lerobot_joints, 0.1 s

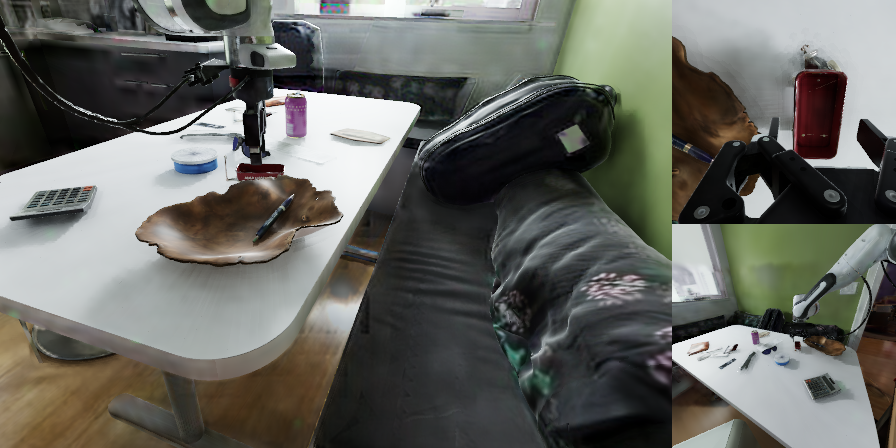R joints 11 45 -7 -90 7 136 46, 696 54 69, 0 -1 -100, 71 70 -1, 73. Camera 263 -506 317, 67 54 -50, 64 -76 4
{"j1.pos": 10.7, "j2.pos": 44.6, "j3.pos": -7.1, "j4.pos": -90.2, "j5.pos": 6.5, "j6.pos": 135.8, "j7.pos": 45.8, "grip.pos": 83}

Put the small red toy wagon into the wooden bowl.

{"j1.pos": 10.1, "j2.pos": 46.7, "j3.pos": -6.3, "j4.pos": -89.3, "j5.pos": 7.2, "j6.pos": 137.1, "j7.pos": 44.9, "grip.pos": 77}
